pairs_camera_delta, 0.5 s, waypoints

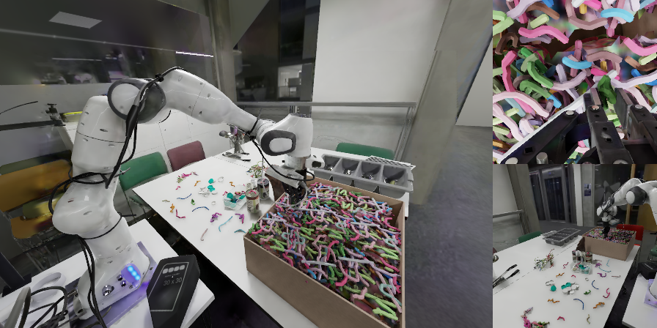R 194 154 689, 7 91 41, -61 -29 74, 19. Camera 641, -7 -91 -41

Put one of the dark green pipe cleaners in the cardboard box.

position x=+12 y=+0 z=+5 rotation rx=-0.2 ry=-0.1 rz=+0.2 grip=+17
